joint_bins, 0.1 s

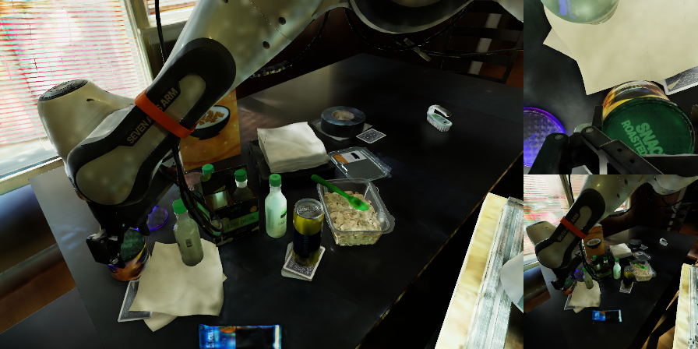R joints 17 59 13 -75 -16 132 14, 659 330 64, 0 -1 -100, -36 93 -1, 81. Camera 178 490 560, 51 -62 -60, -79 -61 -4

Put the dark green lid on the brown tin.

128 128 128 128 128 128 128 255
